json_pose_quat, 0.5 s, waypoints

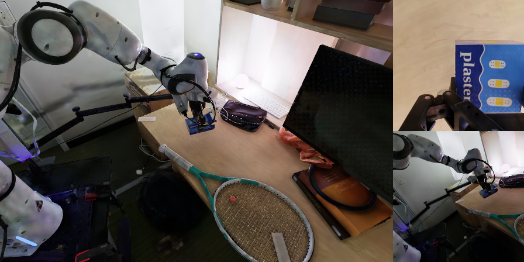R 623 308 73, 3 1 -100, -6 100 1, 72. Camera 432 -379 715, 19 70 -69, 97 -26 0
{"arm": {"position": [0.623, 0.308, 0.073], "rotation": [0.013, -0.029, 0.999, 0.005], "gripper": 0.072}}

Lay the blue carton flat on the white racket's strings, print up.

{"arm": {"position": [0.656, 0.097, 0.088], "rotation": [0.001, -0.099, 0.995, 0.000], "gripper": 0.071}}
